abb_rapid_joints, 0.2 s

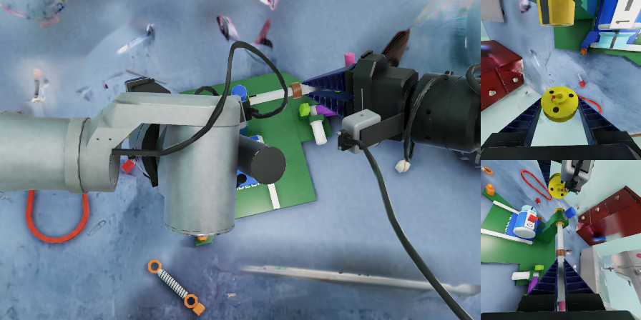R joints 113 -143 -100 -96 -164 26 124, 461 -120 127, 31 82 -48, 70 15 70, 12. L joints -87 39 -71 -110 58 109 75, 407 115 128, 42 30 -86, -85 -20 -49, 67. Camera 155 -2 858, 27 -3 -96, -1 -100 3
T_ROB_R: MoveAbsJ [112.7,-142.7,-100.1,-96.1,-163.8,25.8,123.6], vmax, fine, tool0;
T_ROB_R: g_MoveTo 11.8;
T_ROB_L: MoveAbsJ [-87.3,38.7,-71.3,-109.8,58.0,108.5,75.0], vmax, fine, tool0;
T_ROB_L: g_MoveTo 67.5;

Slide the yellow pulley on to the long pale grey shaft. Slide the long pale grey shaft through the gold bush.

T_ROB_R: MoveAbsJ [112.3,-143.0,-99.8,-97.2,-163.5,24.9,124.1], vmax, fine, tool0;
T_ROB_R: g_MoveTo 0.0;
T_ROB_L: g_MoveTo 26.5;
